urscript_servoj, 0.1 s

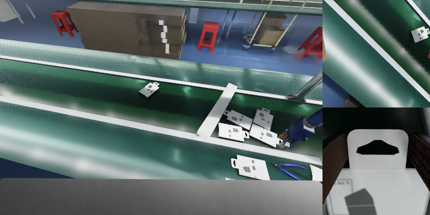R joints -45 -2 -92 115 43 120, 336 -645 13, -1 0 -100, -84 55 1, 50. L joints -86 10 -86 76 -137 110, 282 482 678, 56 0 -83, 47 -83 31, 75. Torso joints 49. Base. Camera 23 -1 684, 64 0 -77, 1 -100 0
servoj([-0.7884, -0.0310, -1.6124, 2.0017, 0.7553, 2.0956]) # right
rq_move(86) # right
servoj([-1.4936, 0.1734, -1.4929, 1.3182, -2.3896, 1.9181]) # left
rq_move(0) # left
set_torso([0.049])
set_base([0.000, 0.000, 0.0000])

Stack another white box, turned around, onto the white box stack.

rq_move(107) # right
set_base([0.000, 0.000, 0.0002])
